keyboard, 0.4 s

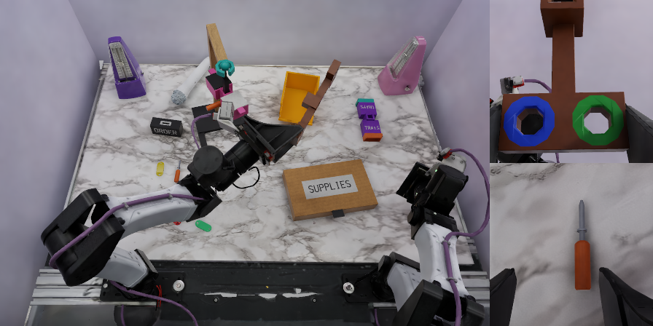R 477 857 423, 36 54 76, 89 6 -46, 50. L 111 612 427, 74 -29 61, -9 -94 -34, 70. Camera 936, 1 87 50, 100 -1 0

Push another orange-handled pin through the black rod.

R> d1 f1 w1 L> x12
